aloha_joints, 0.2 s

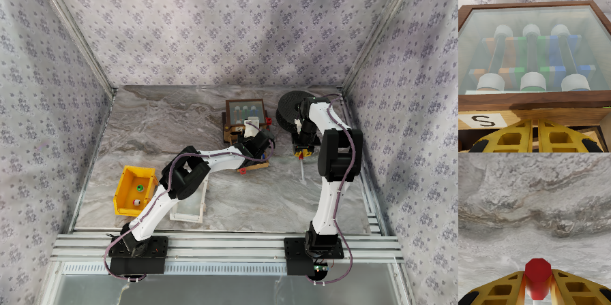R joints 1 122 96 -76 -1 0, 353 -299 62, -22 0 -98, -1 -100 0, 16. L joints -54 139 100 -2 -48 -32, 458 -87 71, 90 5 -44, 5 -100 -2, 2. Camera -138 -15 952, 49 1 -87, 1 -100 0
[-0.945, 2.433, 1.753, -0.030, -0.829, -0.550, 0.02, 0.010, 2.137, 1.673, -1.330, -0.010, 0.008, 0.17]

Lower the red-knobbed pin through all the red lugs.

[-0.957, 2.371, 1.695, -0.041, -0.852, -0.569, 0.02, 0.010, 2.144, 1.678, -1.333, -0.010, 0.007, 0.02]
